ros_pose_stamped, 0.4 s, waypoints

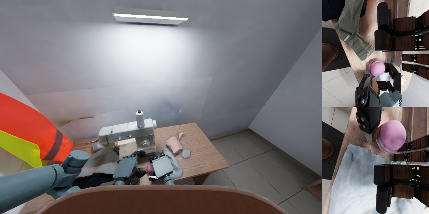R 334 51 18, -4 18 -98, -100 3 4, 58, tips -68 -68 111, -90 -144 119, -62 -145 116, -14 -82 62, 5 -92 53. L 319 119 91, 0 -44 -90, 96 26 -13, 84, tips -77 66 113, -93 163 114, -68 173 112, -12 82 59, 8 92 53. Base. Camera 54 0 711, 84 0 -55, 0 -100 -1
right_pose: {position: {x: 0.3335, y: 0.0514, z: 0.0179}, orientation: {x: -0.694, y: 0.715, z: 0.077, w: 0.047}}
right_gripper: {position: 0.0581}
right_thumb: {thumb_x: -0.0683, thumb_y: -0.0680, thumb_z: 0.1107}
right_index: {index_x: -0.0898, index_y: -0.1440, index_z: 0.1190}
right_middle: {middle_x: -0.0616, middle_y: -0.1455, middle_z: 0.1156}
right_ring: {ring_x: -0.0141, ring_y: -0.0817, ring_z: 0.0619}
right_little: {little_x: 0.0054, little_y: -0.0919, little_z: 0.0526}
left_pose: {position: {x: 0.3192, y: 0.1189, z: 0.0911}, orientation: {x: 0.578, y: 0.784, z: -0.182, w: 0.135}}
left_gripper: {position: 0.0843}
left_thumb: {thumb_x: -0.0768, thumb_y: 0.0663, thumb_z: 0.1134}
left_index: {index_x: -0.0932, index_y: 0.1631, index_z: 0.1141}
left_middle: {middle_x: -0.0685, middle_y: 0.1734, middle_z: 0.1118}
left_ring: {ring_x: -0.0121, ring_y: 0.0815, ring_z: 0.0589}
left_little: {little_x: 0.0083, little_y: 0.0918, little_z: 0.0533}
base: {forward: 0.0000, left: 0.0000, turn_left: 0.000}

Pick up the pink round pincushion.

right_pose: {position: {x: 0.3342, y: 0.0499, z: 0.0153}, orientation: {x: -0.694, y: 0.714, z: 0.073, w: 0.047}}
right_gripper: {position: 0.0665}
right_thumb: {thumb_x: -0.0698, thumb_y: -0.0671, thumb_z: 0.1118}
right_index: {index_x: -0.0900, index_y: -0.1444, index_z: 0.1190}
right_middle: {middle_x: -0.0633, middle_y: -0.1492, middle_z: 0.1159}
right_ring: {ring_x: -0.0141, ring_y: -0.0816, ring_z: 0.0617}
right_little: {little_x: 0.0054, little_y: -0.0920, little_z: 0.0528}
left_pose: {position: {x: 0.3194, y: 0.1186, z: 0.0912}, orientation: {x: 0.578, y: 0.784, z: -0.182, w: 0.135}}
left_gripper: {position: 0.0857}
left_thumb: {thumb_x: -0.0770, thumb_y: 0.0663, thumb_z: 0.1134}
left_index: {index_x: -0.0932, index_y: 0.1632, index_z: 0.1141}
left_middle: {middle_x: -0.0685, middle_y: 0.1735, middle_z: 0.1117}
left_ring: {ring_x: -0.0121, ring_y: 0.0816, ring_z: 0.0590}
left_little: {little_x: 0.0083, little_y: 0.0919, little_z: 0.0538}
